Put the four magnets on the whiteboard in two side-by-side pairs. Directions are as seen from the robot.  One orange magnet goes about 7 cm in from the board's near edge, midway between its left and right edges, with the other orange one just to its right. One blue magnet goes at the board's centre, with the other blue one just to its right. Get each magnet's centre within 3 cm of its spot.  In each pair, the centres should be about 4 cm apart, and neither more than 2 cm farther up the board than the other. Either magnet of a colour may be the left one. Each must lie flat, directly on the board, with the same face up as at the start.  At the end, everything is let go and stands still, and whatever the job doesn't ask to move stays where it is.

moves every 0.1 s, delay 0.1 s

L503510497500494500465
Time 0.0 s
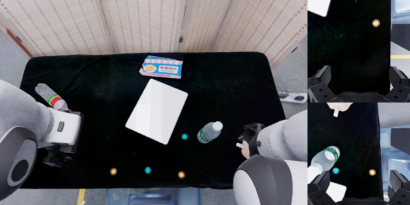C567 R567639269500600501490501401085e555556150 L439641279499600500492500400085e431556161

L505520494500489500465
L508533490500482501466
L511543487499478501481
L512549485499475500495
L512550484499474500500
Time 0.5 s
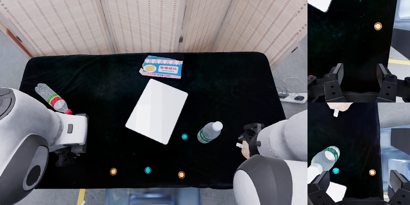C567 R567639269500600501490501401085e555556150 L442650277498600500511500401050e432555162

L511550485499474500500
L511550486499473500500
L511549486498473500500
L511550486498473500500
L511550486498474500500
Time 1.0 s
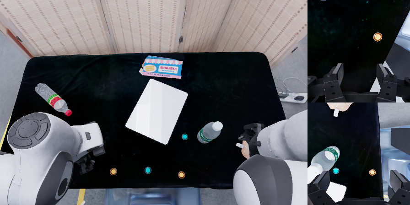C567 R567639269500600501490501401085e555556150 L446665273497600500539501408050e435555164

L511550486498474500500
L511550486498473500500
L511550486498473500500
L510550486498473500500
L510550486498474500500
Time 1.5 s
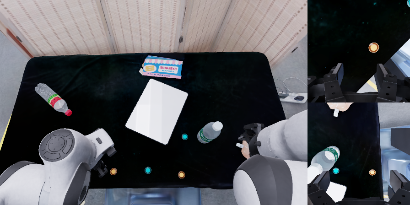C567 R567639269500600501490501401085e555556150 L450681268497600499566501425050e439552173

L510551486497474500500
L511551486497475499500
L511551486497476499500
L510549487497478499500
L508540489497483499500
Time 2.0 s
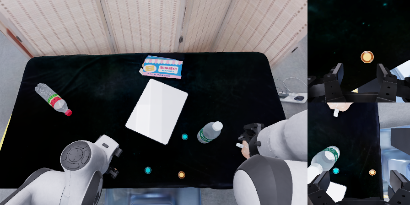C567 R567639269500600501490501401085e555556150 L454698264497600498586502450050e442549192

L506535490497486499500
L505530493497489499500
L504526494498491500500
L504523496498492500500
L504518496498494500500
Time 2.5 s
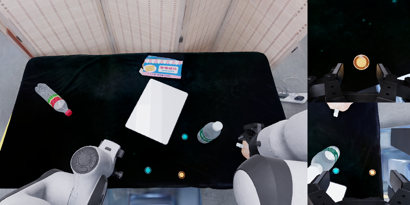C567 R567639269500600501490501401085e555556150 L456708262497600497592501462050e442549208

L504516497498496499500
L504514498498497499500
L504514499
L504515500499498499500
L503515500499497498500
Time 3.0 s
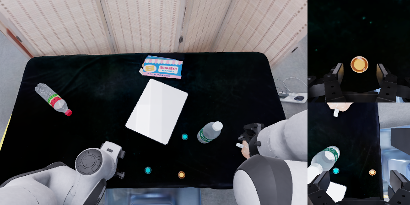C567 R567639269500600501490501401085e555556150 L456712261496600497593502464050e440551216

L503513499498497498500
L505511498497498498500
L506508498
L505505499
L505504499
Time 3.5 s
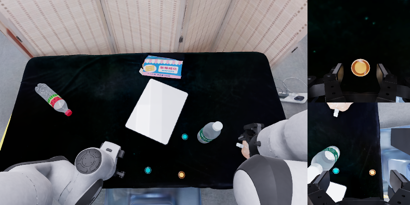C567 R567639269500600501490501401085e555556150 L456714261498600496594501466050e437552221

L504504498
L504504498
L504503498
L503502499
L502501500
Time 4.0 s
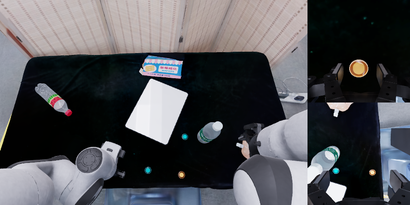C567 R567639269500600501490501401085e555556150 L457715261498600494594500467050e437552223

hold
hold
hold
hold
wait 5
L499500500501500501482
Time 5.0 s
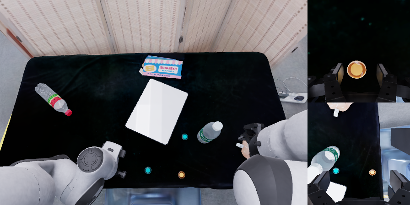C567 R567639269500600501490501401085e555556150 L457715261499600494594499466050e437553224

L499501500501500501482
L499501500501500500460
L500501500500500500466
L500501500500500500470
L500502500499500500473
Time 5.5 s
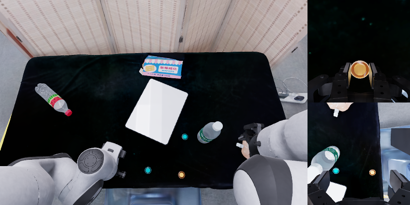C567 R567639269500600501490501401085e555556150 L457715261498600496594500466027e437553224

L500502500499500500473
L500502500499500500473
L500502500
L500501500
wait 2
L500487500
L500473500
L500474499e521487442
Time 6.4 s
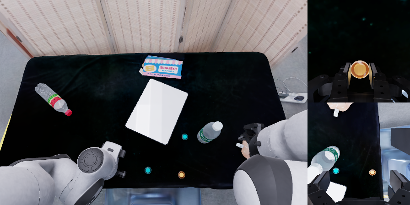C567 R567639269500600501490501401085e555556150 L458715261499600494595498468027e438552222

L495474499502502501490e518488443
L490477500503502503490e514489449
L486482500504502503490
L485488498503501503490
L486492497503501503490
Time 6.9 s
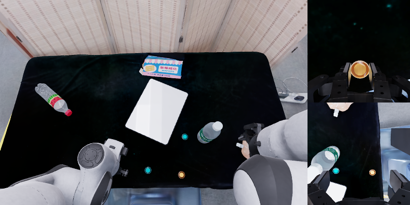C567 R567639269500600501490501401085e555556150 L460711262501600493594497467027e442550215

L487493496502501503490
L487493497502501503490
L488493499502501502490
L490493501503500502490
L494494503
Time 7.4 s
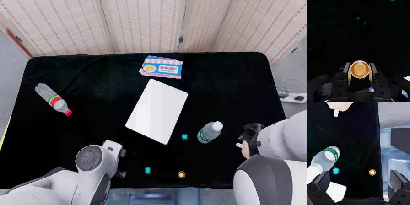C567 R567639269500600501490501401085e555556150 L458710260499600494594499466027e442550212

L497496502
L500498502
hold
L503502500
L503502500
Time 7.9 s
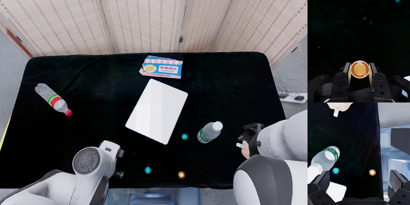C567 R567639269500600501490501401085e555556150 L456708261497600496594501466027e443549209

L503502500
L503502500
L503502500
L503502500
L503502500
L503502500
L509501507499495499490
L515501515499489499490
L523500525499483499490
L527500532499480499490
L529500536499478499490
L529500537499477499490
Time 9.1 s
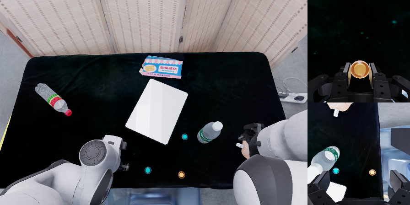C567 R567639269500600501490501401085e555556150 L463707268499600496599501486027e442550213

L528501537499477500490
L527501537499477500490
L525502538499477500490
L525502537499477500490
L526502537499477501490
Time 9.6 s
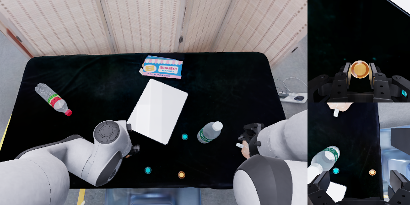C567 R567639269500600501490501401085e555556150 L473706281502600495598499518027e440553223

L527502537499477501490
L527501537499477501490
L526501538500478501490
L525502539500478502490
L524503539500478502490
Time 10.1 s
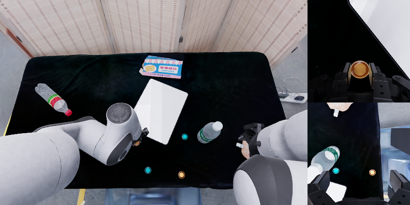C567 R567639269500600501490501401085e555556150 L483705294505600495588498548027e440557232

L524504540500478503490
L524505540501478503490
L524507540501478503490
L522508538501480503490
L516508531501485503490
